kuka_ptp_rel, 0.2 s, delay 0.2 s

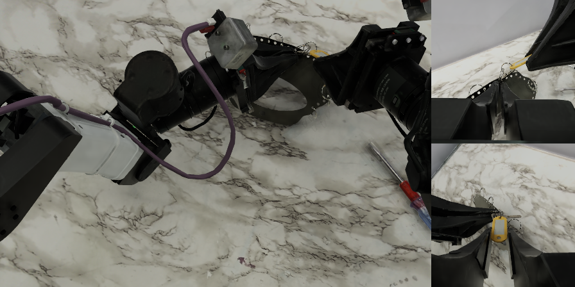R joints 22 125 93 11 -28 11, 532 -4 135, 59 73 -33, 64 -68 -36, 20. L joints -20 134 68 76 21 -5, 537 53 105, 75 -65 14, -65 -76 3, 2. Camera 134 -4 755, 36 14 -92, 37 -93 0

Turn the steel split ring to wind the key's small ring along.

R: PTP_REL {A1 -0.09, A2 -0.22, A3 -0.43, A4 0.10, A5 -0.10, A6 -0.04}
R: GRIP(0.0)
L: PTP_REL {A1 0.00, A2 -0.04, A3 0.00, A4 -0.07, A5 0.00, A6 0.00}
L: GRIP(0.0)
